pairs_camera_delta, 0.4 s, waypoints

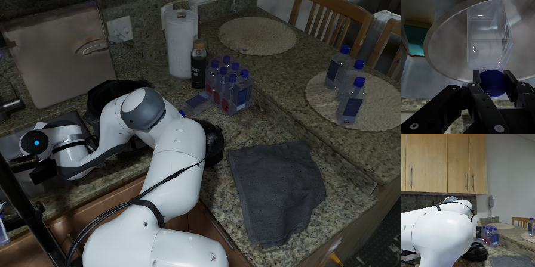R -599 79 1232, -39 15 91, -80 42 -42, 31. Camera 1093, 0 -71 -70

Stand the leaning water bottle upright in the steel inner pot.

position x=+0 y=-2 z=+0 rotation rx=-0.3 ry=+0.0 rz=+0.3 grip=-31
